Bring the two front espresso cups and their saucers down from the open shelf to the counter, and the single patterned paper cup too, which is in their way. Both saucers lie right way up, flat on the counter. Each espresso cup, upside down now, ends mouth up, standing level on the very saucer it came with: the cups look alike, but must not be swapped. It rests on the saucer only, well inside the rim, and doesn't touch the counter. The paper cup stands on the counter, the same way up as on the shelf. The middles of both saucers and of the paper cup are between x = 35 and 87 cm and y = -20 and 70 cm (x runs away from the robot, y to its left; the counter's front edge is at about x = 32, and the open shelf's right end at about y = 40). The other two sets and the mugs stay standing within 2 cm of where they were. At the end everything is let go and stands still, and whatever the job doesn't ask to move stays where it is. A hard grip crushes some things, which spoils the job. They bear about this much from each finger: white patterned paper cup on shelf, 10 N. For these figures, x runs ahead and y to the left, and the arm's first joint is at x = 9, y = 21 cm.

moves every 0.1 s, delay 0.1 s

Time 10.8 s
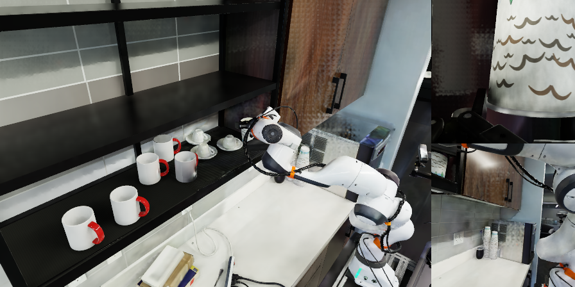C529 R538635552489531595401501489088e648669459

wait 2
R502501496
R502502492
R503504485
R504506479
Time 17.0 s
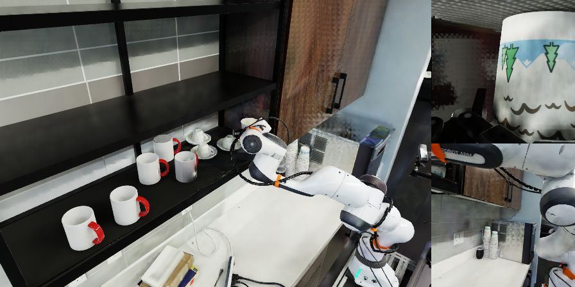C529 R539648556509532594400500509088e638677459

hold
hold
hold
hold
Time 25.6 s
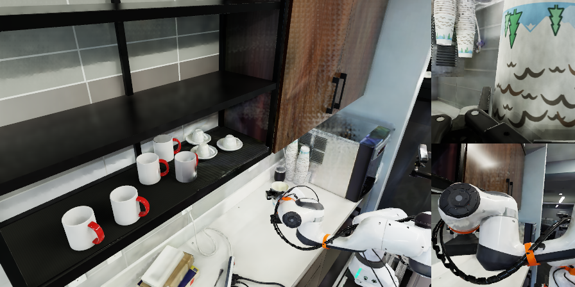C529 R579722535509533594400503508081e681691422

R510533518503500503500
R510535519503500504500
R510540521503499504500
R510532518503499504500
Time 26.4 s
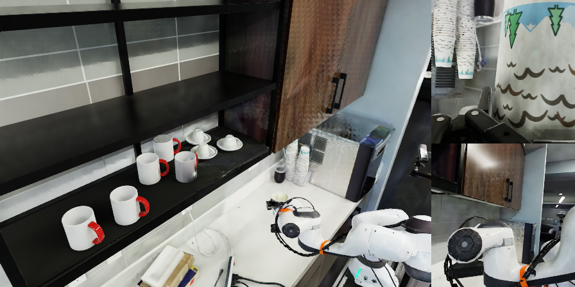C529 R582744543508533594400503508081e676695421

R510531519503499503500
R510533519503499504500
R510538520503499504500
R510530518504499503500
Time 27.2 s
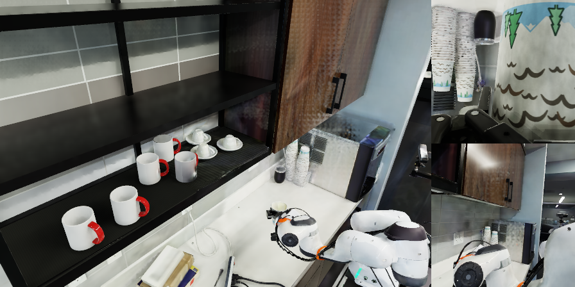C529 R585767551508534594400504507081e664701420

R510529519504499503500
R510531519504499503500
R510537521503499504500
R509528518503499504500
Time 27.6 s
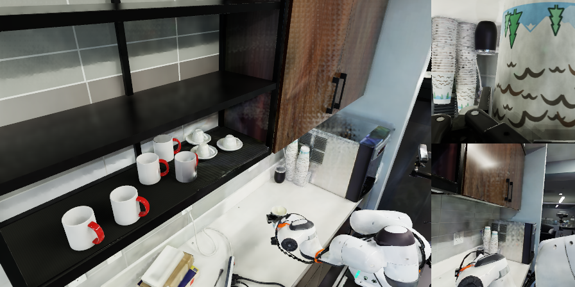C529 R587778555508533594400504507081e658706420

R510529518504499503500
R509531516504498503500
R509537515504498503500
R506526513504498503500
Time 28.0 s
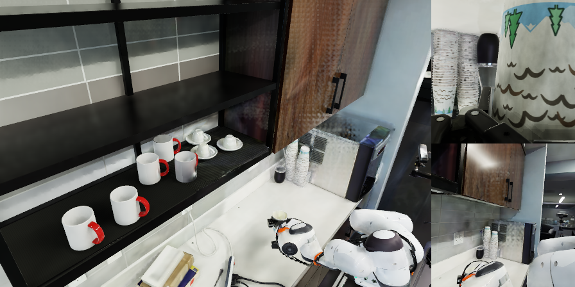C529 R590790559508534594400503508081e652712421

R505524513504498503500
R504523512504498504500
R504523511503498504500
R503521510503498503500
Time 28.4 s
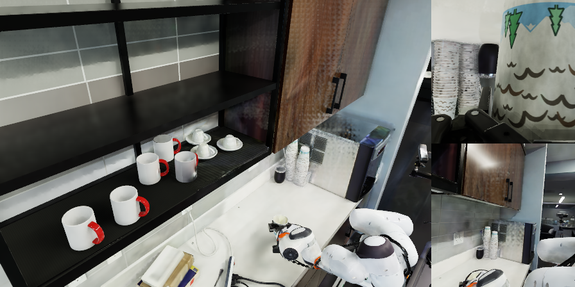C529 R592799561508533594400503507081e648718421

R501517509503499503500
R499514508503499503500
R498510507503498503500
R499507507503498503500
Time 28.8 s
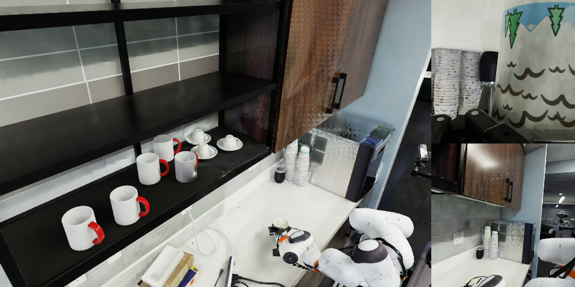C529 R593806562508533594400504508081e645723421

R499506506503498504500
R499506506502498504500
R499506506502498504500
R500506507502499503500
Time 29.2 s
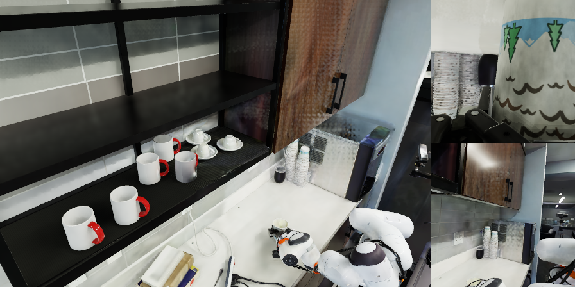C529 R593809562508532594400503507081e645725422

R500504507502499503500
R499501507502499503500
R499499506503499503500
R500497506503499503500
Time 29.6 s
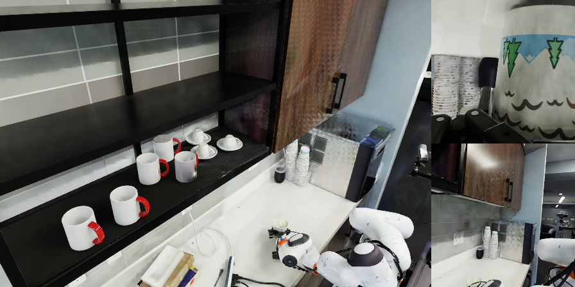C529 R593811562508533594400504507081e644727422

R500497506503499503500
R501496506503499503500
R500497505502499503500
R500497503501498502500
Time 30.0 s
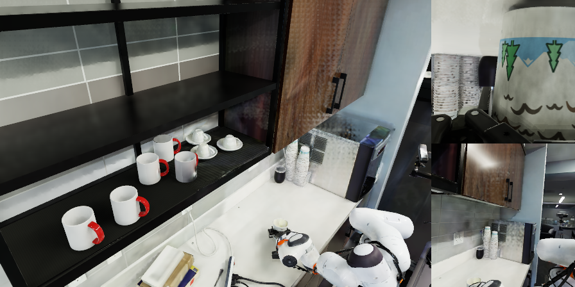C529 R593811563508531595400502508081e644728422

R500498501
R502498500
R503498499
R503498498
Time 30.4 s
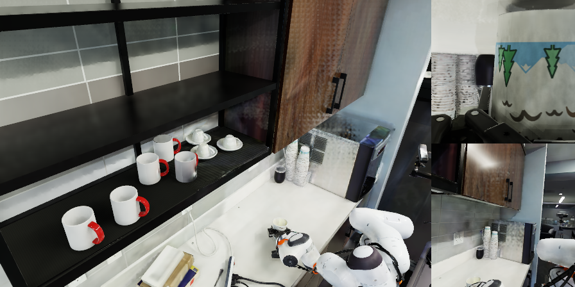C529 R593811564506531595400501506081e644730422

R502499497
R501499497
R500499498
hold
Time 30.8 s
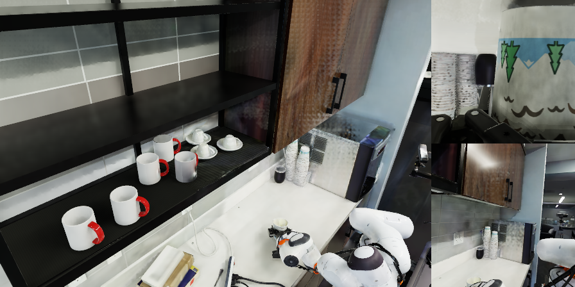C529 R593810563505531595400501506081e644730421

hold
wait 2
R500500500500501500507
R500500500500501500507
R500500500500501500505
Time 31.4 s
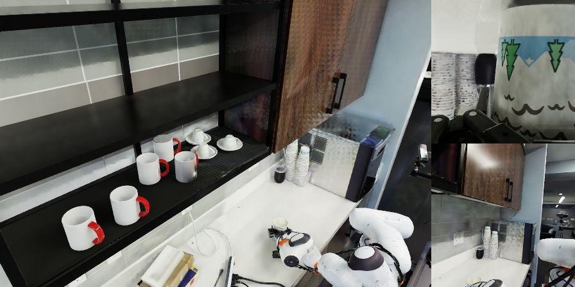C529 R593810563505530595400501505086e645730421

hold
hold
hold
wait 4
R499501494
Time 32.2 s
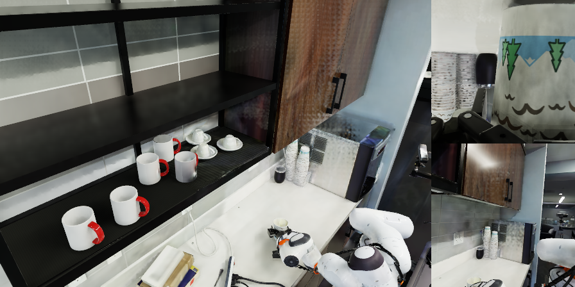C529 R593810563506530595400501506088e645730421

R499501488
R499500476
R499499466
R499497456
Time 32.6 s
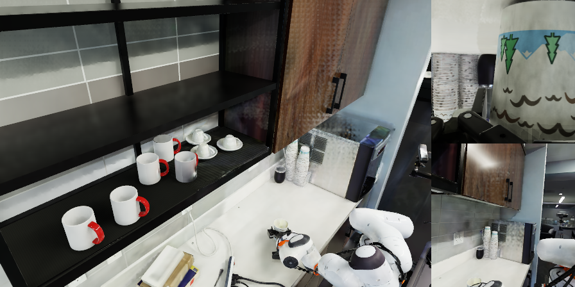C529 R593810560507531595400501507088e646728420

R499496450
R500497460
R499488459499498502500
R498478459499498505500
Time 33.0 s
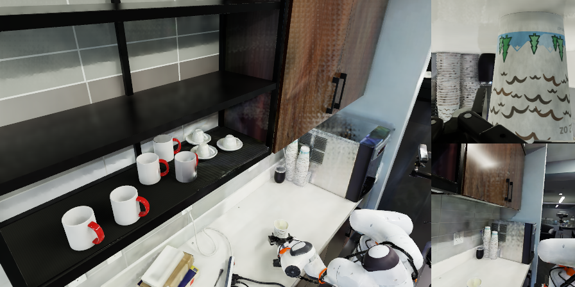C529 R592809547506531595400500506088e656723417

R496459459497497510487
R496445460496497513487
R497437461495496515490
R499435462493496515500
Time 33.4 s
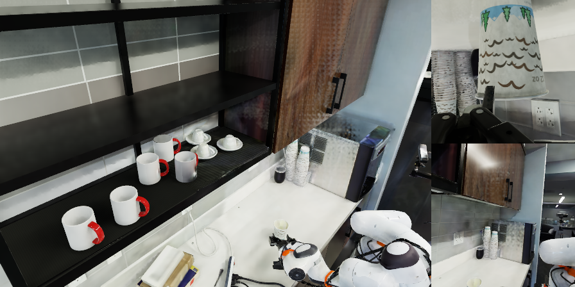C529 R587797535500532595401490503076e669715414

R500436463492496515490
R499437463492496515490
R498438464492496514492
R496438464492495514500
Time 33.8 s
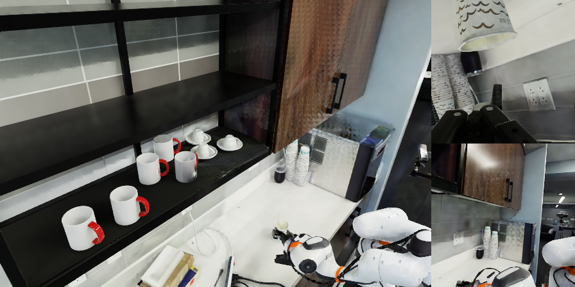C529 R584776524491537592404472502065e687704415

R495436466492494514490
R493434468492494514490
R493431472492493514492
R492428475492492515500
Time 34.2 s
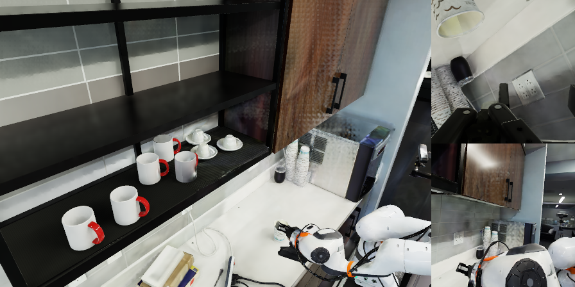C529 R582759514482543589409458502055e702699419

R492424479492492516490
R492422482492491517490
R492420485492490517494
R491418487492489518500
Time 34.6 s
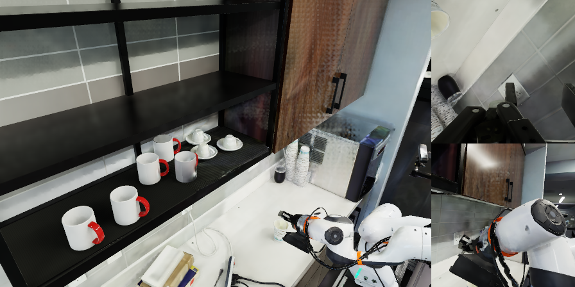C529 R579736507468550581419442503044e715695426

R489416490491488518491
R488416493490487518491
R488416496488486518491
R488417499487486517500
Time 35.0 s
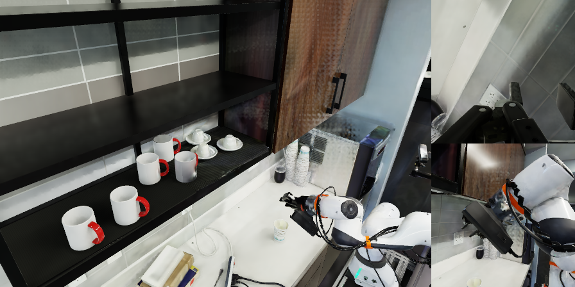C529 R576712506452552571430428505036e722692431

R488419500485485516492
R486420500484484515492
R483421501483484513492
R481421501482484512500
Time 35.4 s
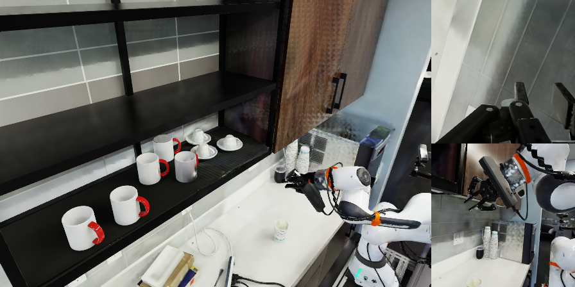C529 R575688509437553557443419511028e725686438

R475422504481485510493
R471424507481486509493
R460431514483489506495
R451437519486492504500
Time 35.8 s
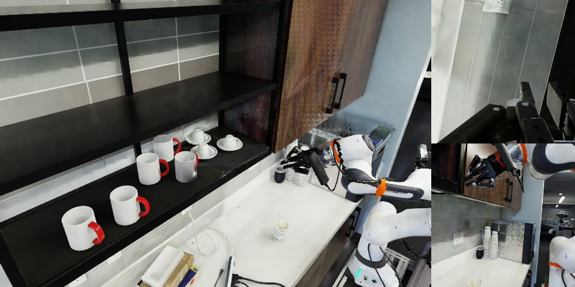C529 R571667513425554538451416522020e724674451

R447452521490495502500
R448464520494497500500
R454473519496499500500
R468478512
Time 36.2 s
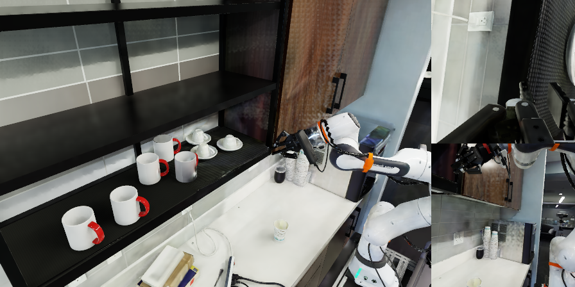C529 R558655520423556530452418530020e713663461

R475481507
R479484503502501500500
R482485502
R484486503
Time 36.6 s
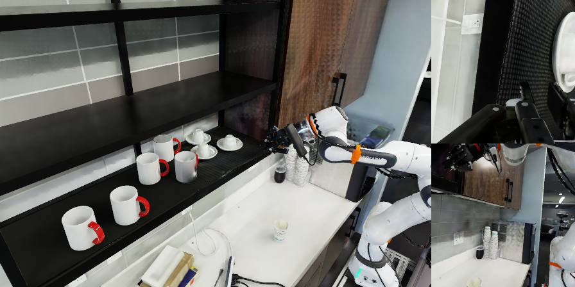C529 R551653525423557528451419532020e705658466

R487487503502502500500
R489488503502502500500
R490488502502502501500
R490488501503502501500
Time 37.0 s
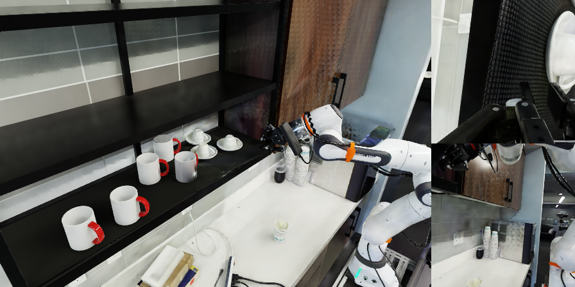C529 R546653527424558528451419532020e700657468

R490488500503503501500
R491488500503503501500
R493488498502502501500
R495488497502502501500
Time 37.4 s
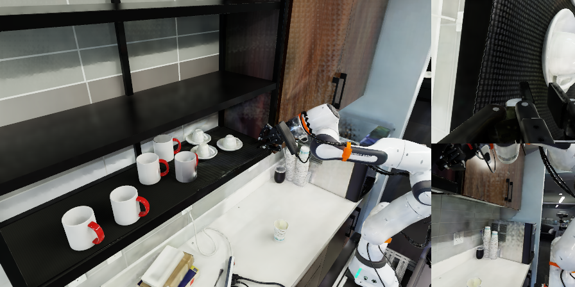C529 R544653529424558530451419533020e697656469

R497488496502501501500
R499489495503501501500
R499490495503501501500
R500490495503501501500
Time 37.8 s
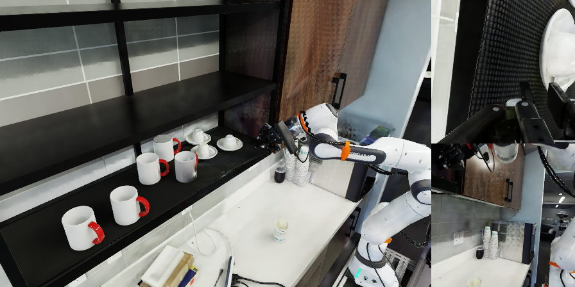C529 R543652529424558530451419533020e697656469

R500491496
R501494497
R502497499
R502499500
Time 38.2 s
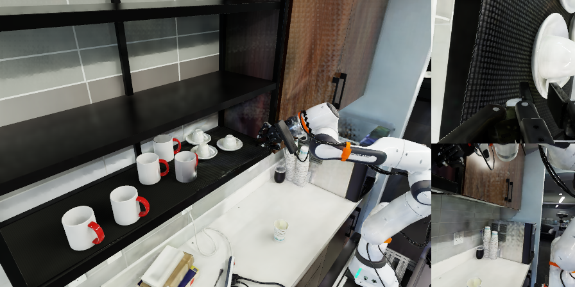C529 R543650528424557531452418532020e696656469

R502500500
R502500500
hold
hold
R501502500
R501502500
R501502500
R501502500
R501502500
R501502500
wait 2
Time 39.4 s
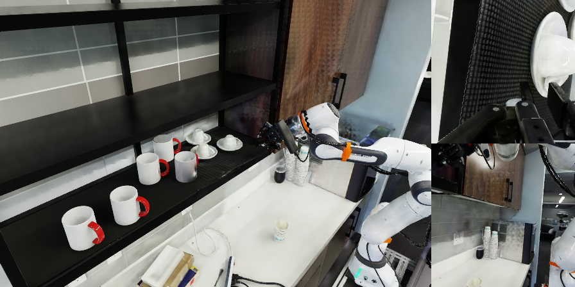C529 R543649528424557532452418531020e696656469

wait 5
R495502502
R490505504500498500500
R481510508500496500500
R472514511500494501500
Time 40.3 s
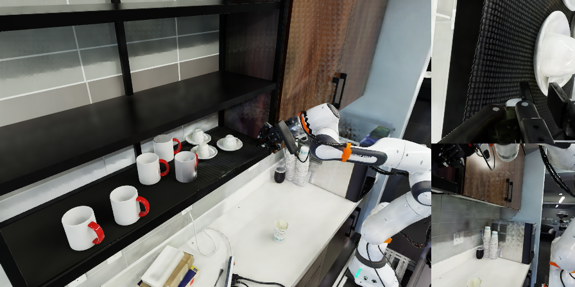C529 R543651528424557532451419532020e696656469

R466515513500493501500
R462516513500491501500
R464512509501492501500
R466506505500492502500
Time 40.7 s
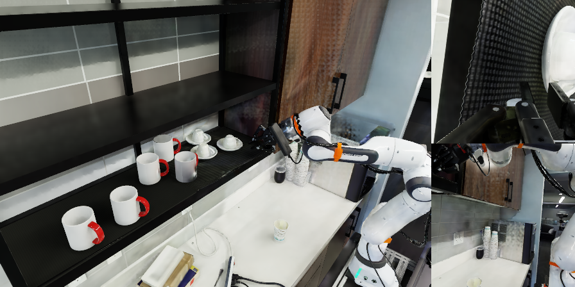C529 R537657533424558530450419531020e692655473

R467500502500493502500
R468498501501494502500
R469499500501494502500
R471500502501495501500
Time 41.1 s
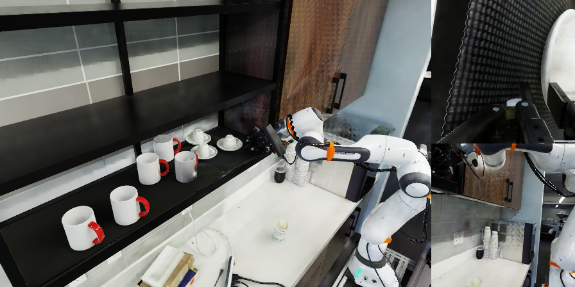C529 R531658535423558528450419530020e688654477

R476500502501496500500
R481500502501496500500
R485500502501497500500
R487500501501497500500
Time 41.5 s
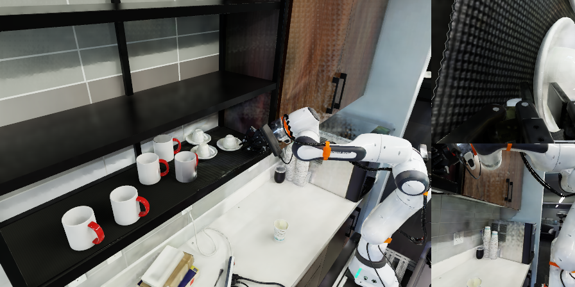C529 R528658535422557526450419530020e685653479

R488500501502497500500
R489500501502497500500
R490500501502497500480
R493500501501498500480
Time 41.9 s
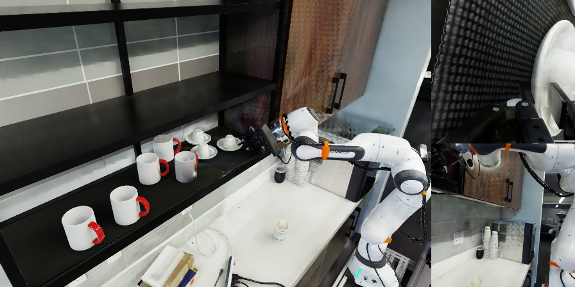C529 R526658535422557526450419529019e684653480

R495499501501499500483
R496497500501499501493
R499498500500499500495
R500498500500500500495
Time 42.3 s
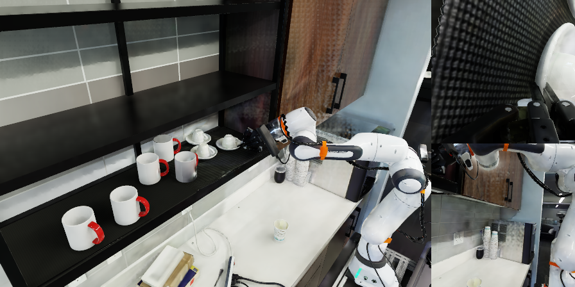C529 R525659535422557525449418528005e683653481

R500498499500500500495
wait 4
R501493499500500501495
R501488500501500503495
R501481500502500504495
R501476500502500505495
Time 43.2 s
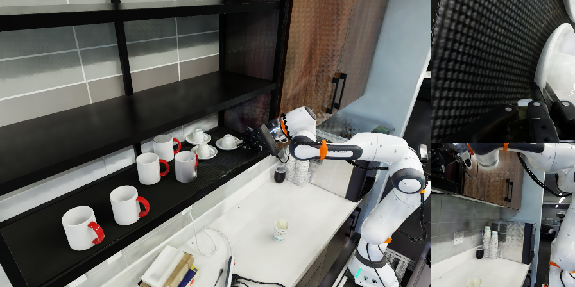C529 R524658535421557525450418527005e683653481

R501479501502500505495
R501484501502500504495
R502489502502500503495
R502492502502501503495
